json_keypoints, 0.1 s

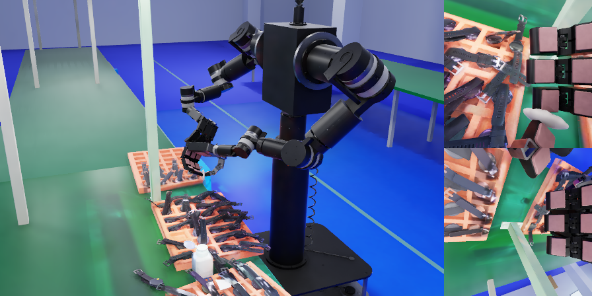R 345 -282 203, -37 55 -75, 69 70 17, 45, tips -26 92 160, -31 136 163, -36 158 141, -33 178 115. L 391 -138 119, -30 -50 -81, -93 36 12, 8, tips -18 -100 157, -31 -109 130, -40 -124 103, -38 -142 78. Camera 940 1680 945, -32 -88 -34, -94 34 0
{"right": {"points": [389.1, -348.4, 293.0, 322.9, -304.9, 197.3, 367.7, -259.7, 208.6], "thumb": [-25.7, 91.7, 160.2], "index": [-30.8, 135.6, 163.5], "middle": [-35.7, 158.2, 140.6], "ring": [-33.1, 178.2, 114.8]}, "left": {"points": [427.0, -78.3, 216.1, 377.9, -133.2, 120.3, 403.9, -143.3, 116.9], "thumb": [-18.3, -99.5, 157.0], "index": [-31.2, -109.1, 130.3], "middle": [-40.0, -123.8, 103.4], "ring": [-38.0, -141.6, 77.7]}}

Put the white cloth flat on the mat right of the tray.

{"right": {"points": [389.0, -348.5, 293.0, 323.1, -304.8, 197.3, 367.4, -260.2, 208.5], "thumb": [-25.8, 91.6, 160.3], "middle": [-35.3, 158.9, 141.1]}, "left": {"points": [424.2, -83.9, 208.0, 374.3, -138.2, 112.4, 399.4, -148.2, 108.8], "thumb": [-18.2, -99.4, 157.4], "index": [-30.8, -109.5, 130.7], "middle": [-40.1, -123.6, 103.3], "ring": [-38.1, -141.3, 77.5]}}
